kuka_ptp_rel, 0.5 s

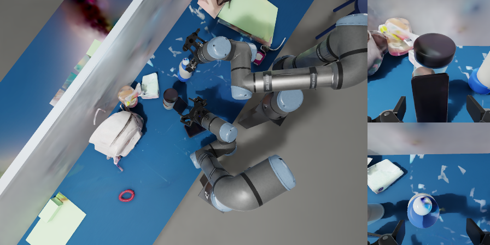R joints -55 -78 -119 -57 79 33, 482 -168 244, 35 0 -94, 0 -100 0, 88. L joints -117 -99 -149 29 109 -18, 401 24 138, 80 -5 -60, -3 -100 5, 87. Camera 268 218 1452, 7 -9 -99, -82 -57 0

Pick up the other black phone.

R: PTP_REL {A1 -0.97, A2 4.78, A3 0.98, A4 -5.59, A5 0.29, A6 -0.95}
